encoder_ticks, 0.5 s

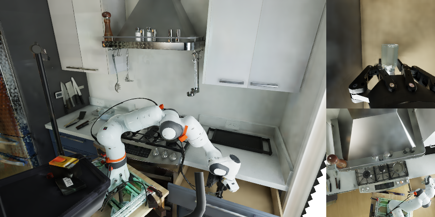R joints -55 66 5 -81 -1 135 18, 406 -488 -150, -7 20 -98, 94 33 0, 50. Camera -502 -835 857, 69 62 -38, 67 -74 0
1417,2796,2110,1128,2037,3588,2255,50

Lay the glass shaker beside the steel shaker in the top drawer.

1416,2790,2111,1124,2037,3587,2255,68
